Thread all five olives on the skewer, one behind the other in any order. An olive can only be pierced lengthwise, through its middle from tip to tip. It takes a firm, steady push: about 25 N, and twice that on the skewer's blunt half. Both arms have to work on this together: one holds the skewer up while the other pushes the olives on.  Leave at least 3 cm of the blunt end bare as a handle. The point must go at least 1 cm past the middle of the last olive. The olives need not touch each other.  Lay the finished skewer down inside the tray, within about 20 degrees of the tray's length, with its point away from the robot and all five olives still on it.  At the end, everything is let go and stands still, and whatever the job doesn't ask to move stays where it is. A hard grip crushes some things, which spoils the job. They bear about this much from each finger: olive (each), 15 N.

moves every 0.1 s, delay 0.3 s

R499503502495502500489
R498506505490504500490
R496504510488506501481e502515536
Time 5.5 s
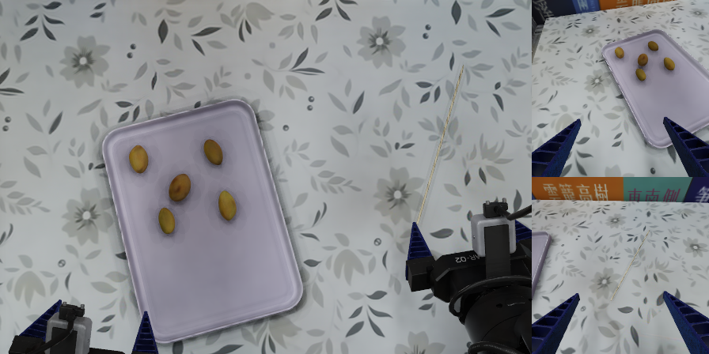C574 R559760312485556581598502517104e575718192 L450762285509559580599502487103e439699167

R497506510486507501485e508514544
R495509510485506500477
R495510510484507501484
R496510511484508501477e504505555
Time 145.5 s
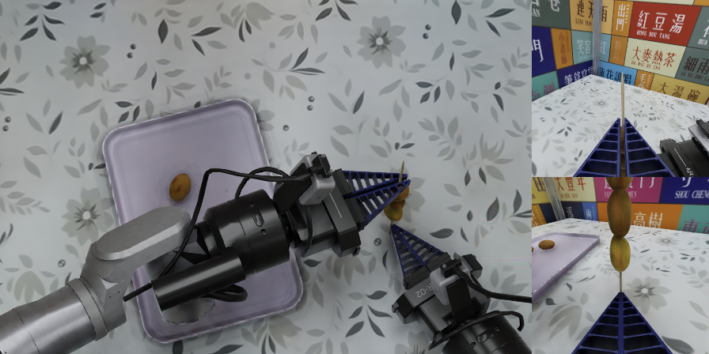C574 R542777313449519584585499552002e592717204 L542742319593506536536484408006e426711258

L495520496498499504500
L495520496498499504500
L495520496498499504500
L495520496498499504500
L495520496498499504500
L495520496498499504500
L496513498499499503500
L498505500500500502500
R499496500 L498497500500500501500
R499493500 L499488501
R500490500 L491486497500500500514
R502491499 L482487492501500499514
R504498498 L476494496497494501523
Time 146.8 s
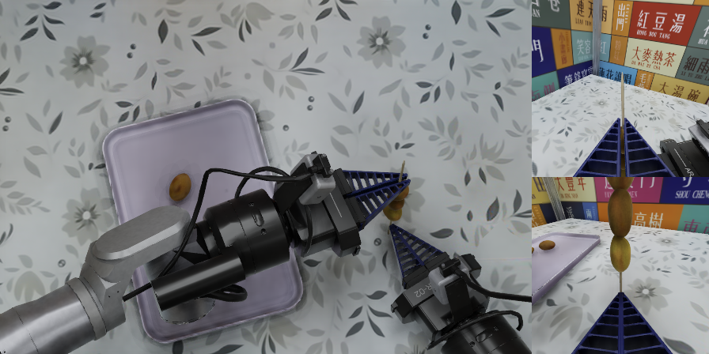C574 R541776313449519584585500552002e593716204 L541741320593506536537484408006e425710258

R505502498 L475497503494489503516
R505504498 L477498504492486505508
R505504498 L481498503491485505500
R505504498 L484498501491485503500
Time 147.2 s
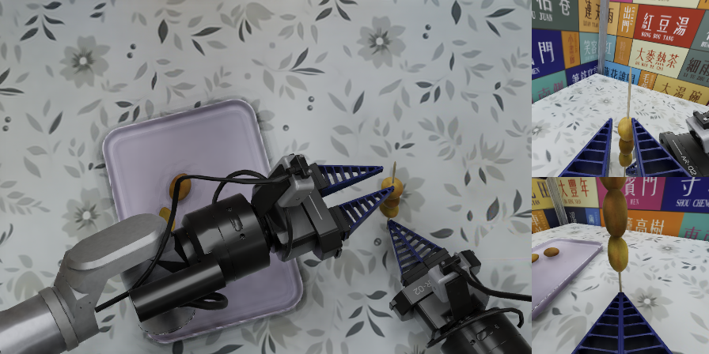C574 R540772313448518583585499553002e594716203 L534738319590510542543482411029e418708255

R505504498 L483500502490484503500
R504503499 L483500501490484504500
R502502500 L484499502491485504500
R502502500 L483501502490485503500
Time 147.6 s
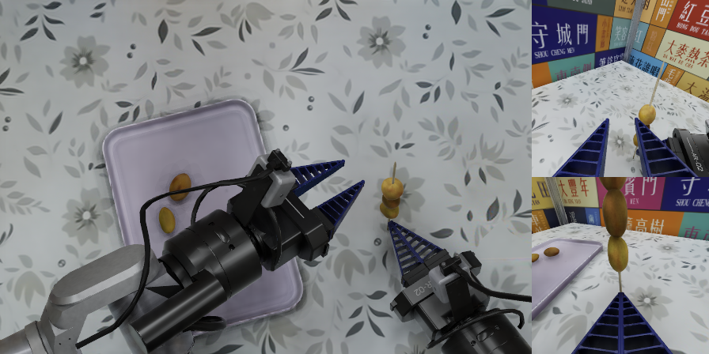C574 R540773313448518583585500553002e594715203 L524740321577524559563476427033e414710247

L483502502490485503500
L482503502490485504500
L482503502489485504500
L481503503489486504500
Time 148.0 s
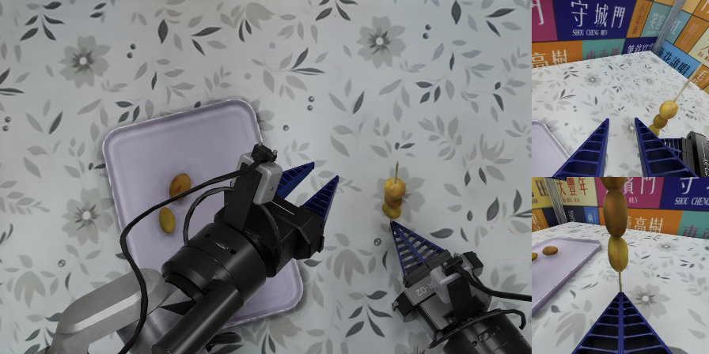C574 R541773313448519584585499553002e594715203 L516742322560539570580471448033e417714242

L481503503489486504500
L480505503488486504500e520507507
L481506503488487504500e520505509
L478507503487488505500
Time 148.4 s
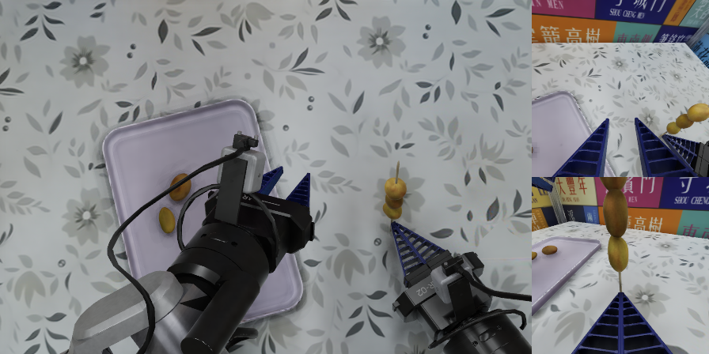C574 R541773313448519584585499553002e594715203 L507745323540556573592471472033e423718242

L477509503486488505500
L476509504487488505500
L476511503486489506500
L476512502485490507500
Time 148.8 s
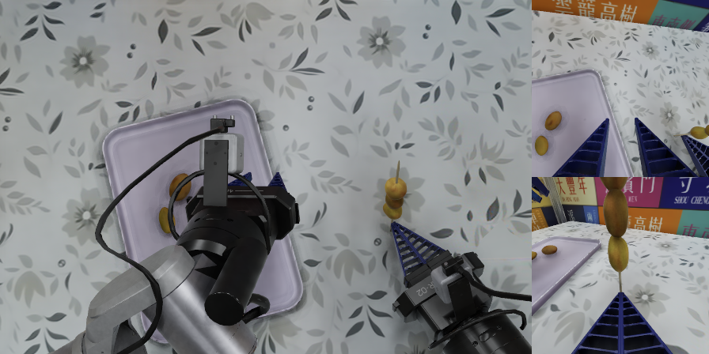C574 R541773313449519584585499553002e594715203 L498749323521572566597476496033e431719247

L475512502485491508500
L475514501486491508500
L475515500486492509500e503485524
L475518498491495505500e488489511
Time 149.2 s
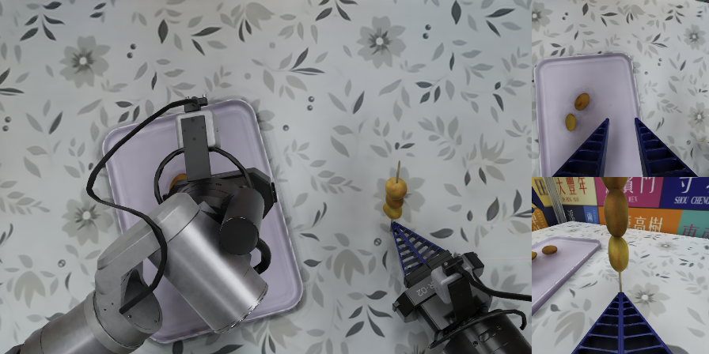C574 R541773313448519584585499553002e594715203 L489754323506585553598486513033e436717254

L472520499498498502500
L474523494
L483515495
L491512493
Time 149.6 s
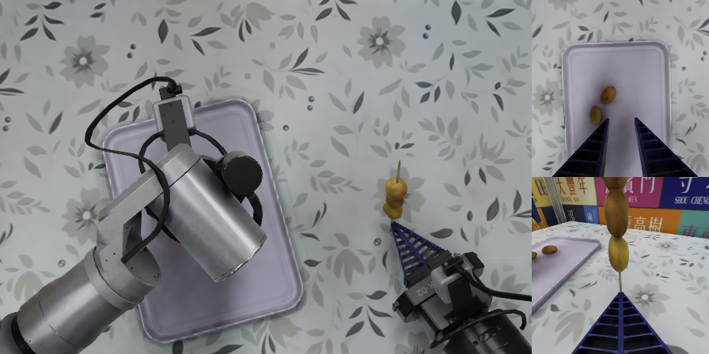C574 R541773313448519584585499553002e594715203 L478761323491593536597500524033e436713261

L495512492e487498494
L494513491e486497495
L495509494
L497507495
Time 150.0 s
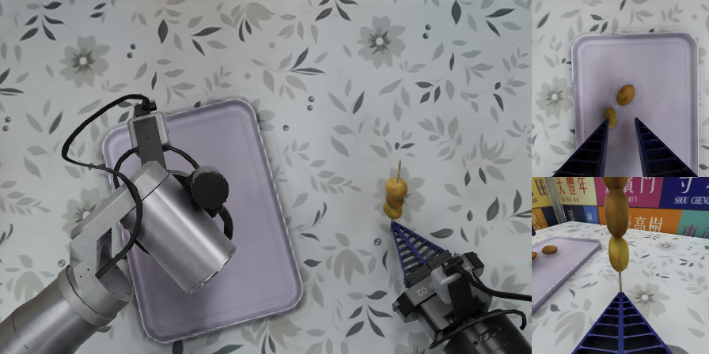C574 R541773313448519584585499553002e594715203 L470769320491593535597500525033e429714255

L498506497
L499505497
L498504497
L498504498e493496501
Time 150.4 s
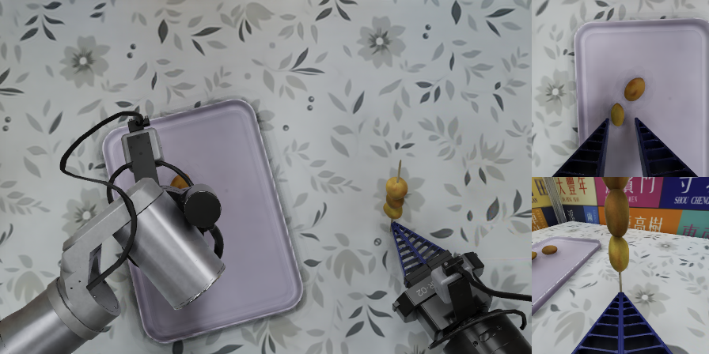C574 R541773313448519584585499553002e594715203 L468773317491593535597500525033e425714253

L499504498e493495502
L499502499
hold
hold
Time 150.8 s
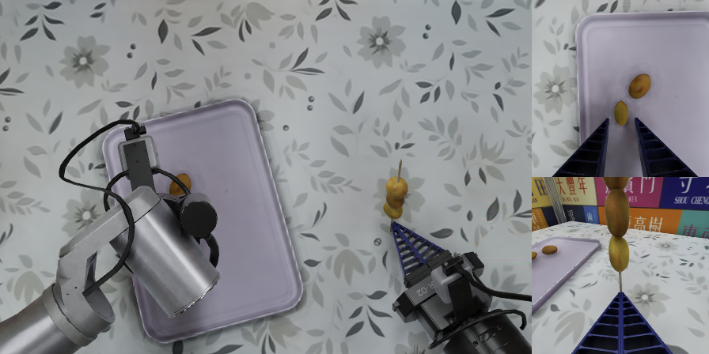C574 R541773313448519584585500553002e594715203 L466776316490593535597500526033e423714252

L502499500
L502499500
hold
hold
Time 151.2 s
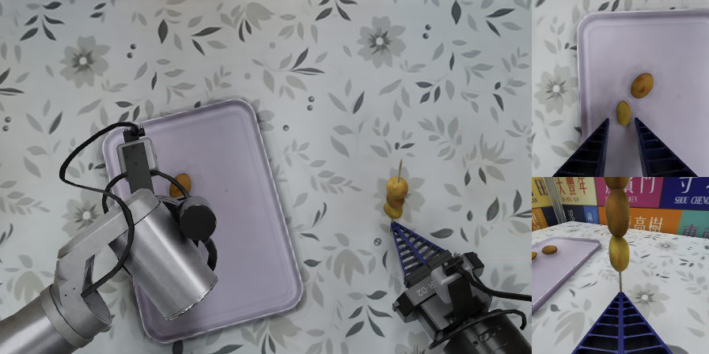C574 R541773313448519584585500553002e594715203 L466776316490593536597500525033e422713252

L500503501
L500505502
L499507501500499501500
L500507501
L501507501499499500500
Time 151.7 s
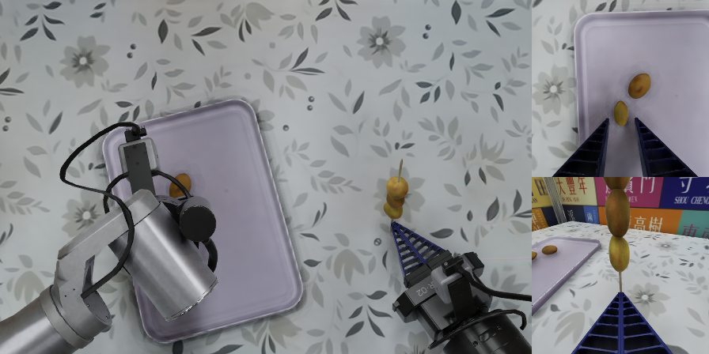C574 R541773313448519584585500553002e594715203 L467776316491593536597499525033e423713252

L500507501
L501505501500499500500
L501504502
L500505503
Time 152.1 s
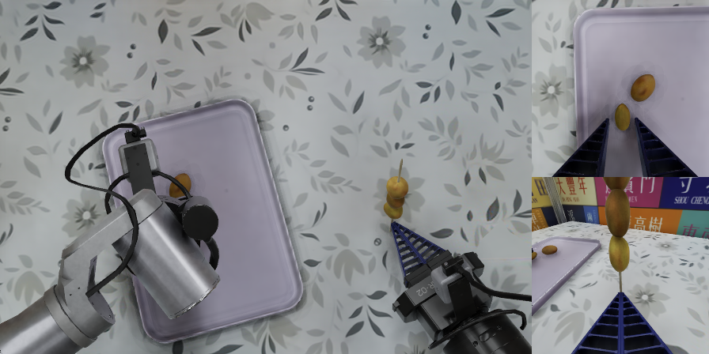C574 R541773313448519584585500553002e594715203 L466779316490593535596500526033e423714252

L499506503e499497504
L500505503e499497504
L499505502
L500506501
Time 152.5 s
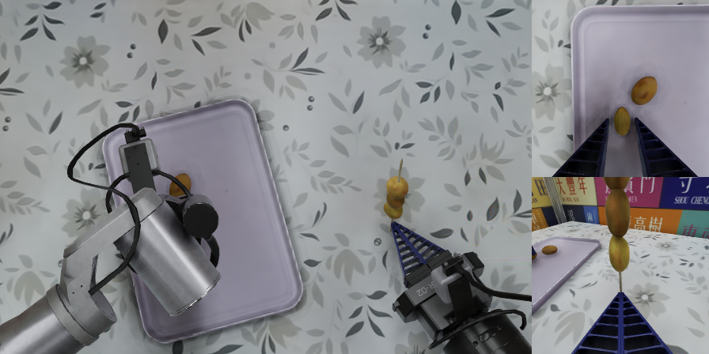C574 R541773313448519584585500553002e594715203 L466781317490593535596500527033e424714252

L500505500
L500504499
L500505499
L500505498
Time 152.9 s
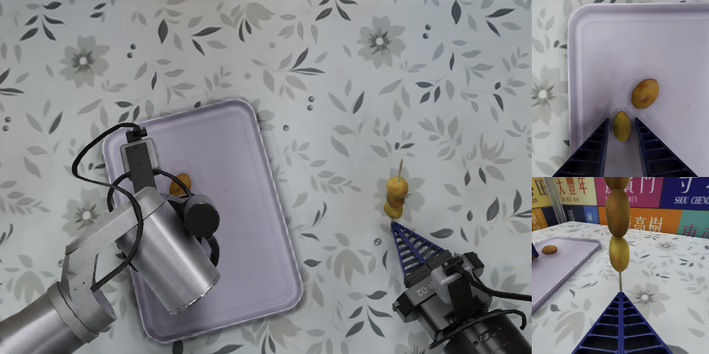C574 R541773313448519584585500553002e594715203 L466783318490593536596500527033e424713253

L500505497
L500500500
hold
hold
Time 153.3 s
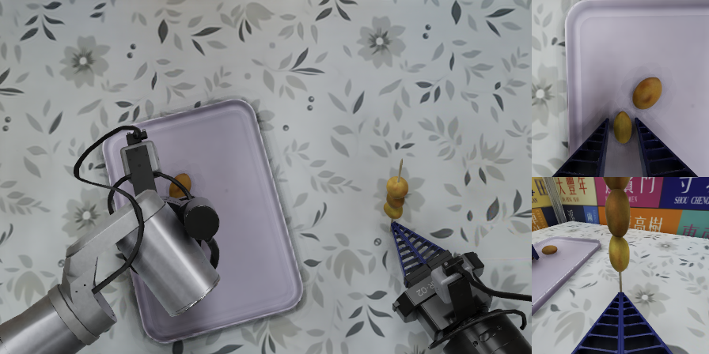C574 R541773313448519584585500553002e594715203 L466785318490593536596500527033e424714252

hold
L500500500500500500495
L500501500500500500495
L500500500500500500490
L500500500500500500490
L500500500500500500490
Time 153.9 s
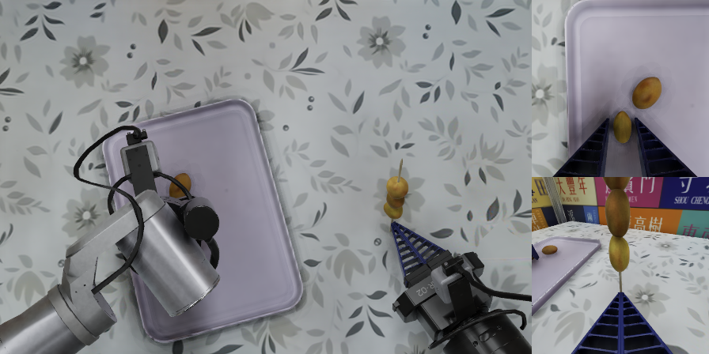C574 R541773313448519584585500553002e594715203 L466785318490593536596500527031e424714252

L500500500500500500490
L500500500500500500490
L500500500500500500495
L500500500500500500495
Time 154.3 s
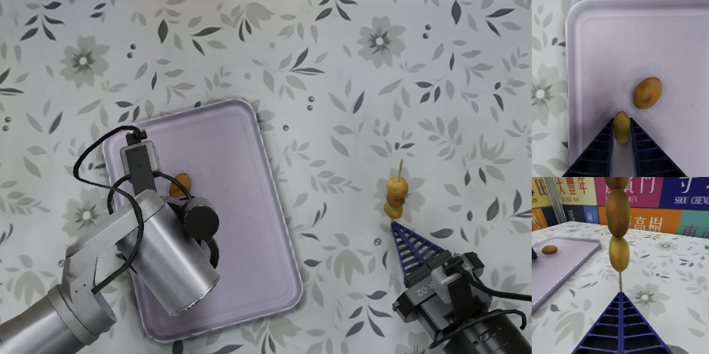C574 R541773313448519584585500553002e594715203 L466785318490593536596500527020e424714252

L500500500500500500495
L500500500500500500505
hold
hold
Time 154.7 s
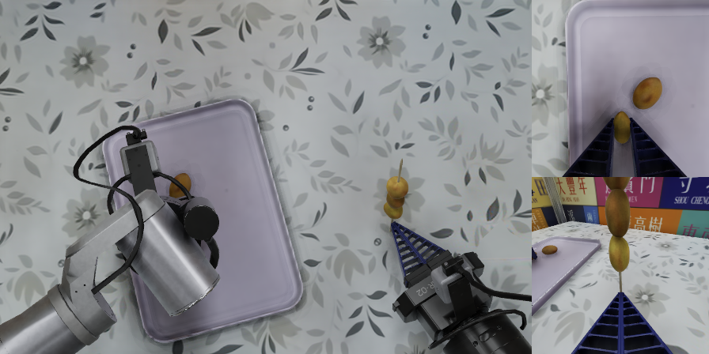C574 R541773313448519584585500553002e594715203 L466785318490593536596500527020e424714252

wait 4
L505492503
L511484506
L521470513502501499500
L527462516503501499500
L526464515508505495500
L522471512513509492500
L517476508515510492500
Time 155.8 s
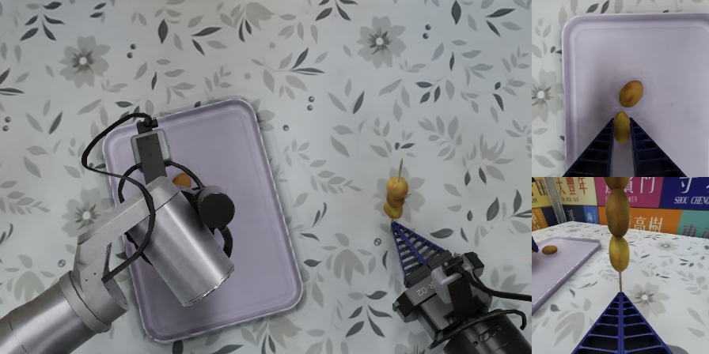C574 R541773313448519584585500553002e594715203 L471777320490593536596500527020e426713255

L519475507515510492500
L519475506514510492500
L519475506514510492500
L519476505514510492500
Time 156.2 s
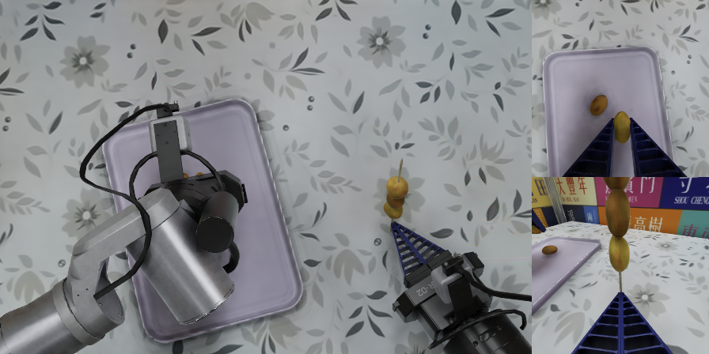C574 R541773313448519584585500553002e594715203 L480765325504585552598486514020e423712255

L519476505514510492500
L519476504514510492500
L519476504514510492500
L519476503514510492500
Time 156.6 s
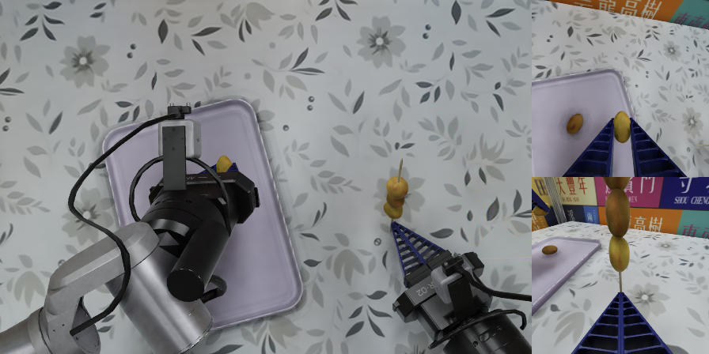C574 R541773313448519584585500553002e594715203 L489754328523571567596473495020e417712249

L519476503514510492500e494503483
L520477502514509492500e497504484
L519476502514509491500
L520478501514510491500
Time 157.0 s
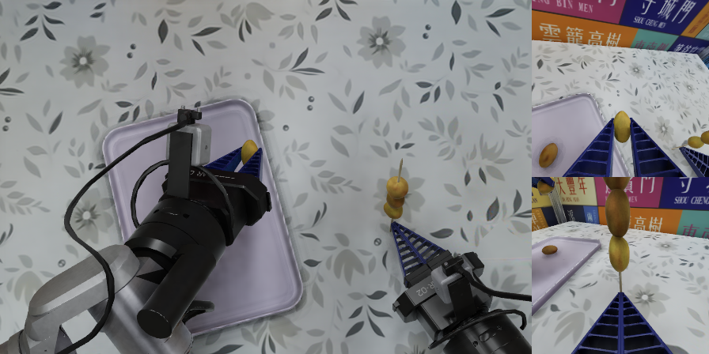C574 R541773313449519584585500553002e594715203 L497744330541552575590465475020e413711243

L518479502514509493500
L519479501513509493500
L521477500514510492500
L521479500514509492500
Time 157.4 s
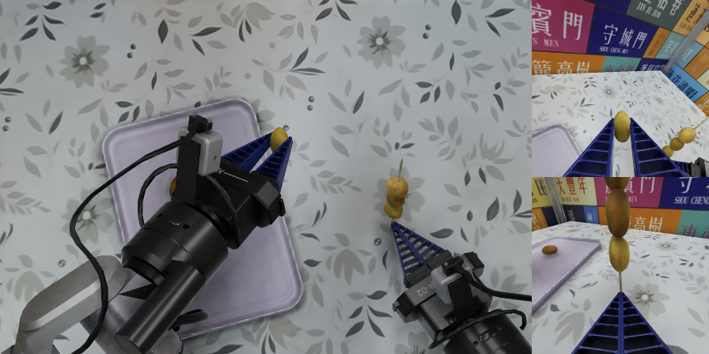C574 R541773313449519584585500553002e594715203 L506734331558529577580462454020e412712239

L521480499514509492500
L521480497514509492500
L521480497514509492500
L522480495514509492500
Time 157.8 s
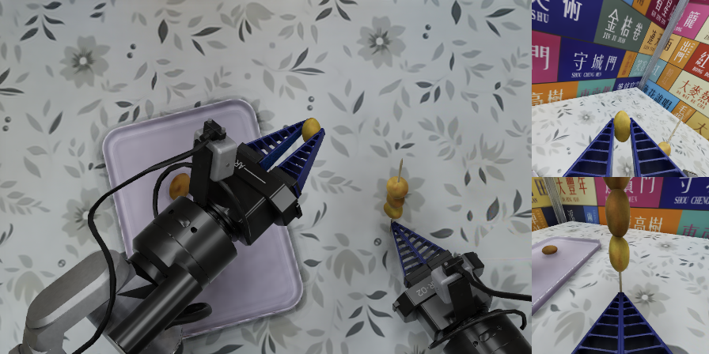C574 R541773313449519584585500553002e594715203 L514725331569509572569464438020e415714237

L522482495514509492500
L522486493512509493500
L518490493511507494500
L515492493509506495500
